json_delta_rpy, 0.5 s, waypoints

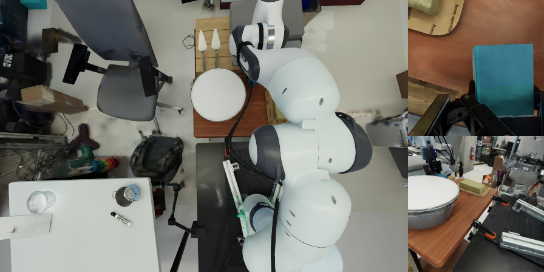R 677 17 66, -26 -5 -97, -36 93 5, 61. Camera 298 204 844, 8 8 -99, 0 -100 -8

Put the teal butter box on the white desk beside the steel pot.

{"arm": {"position": {"x": -31.8, "y": 45.8, "z": 118.6}, "rotation": {"roll": 0.3, "pitch": 0.7, "yaw": 14.9}, "grip": 0.25}}
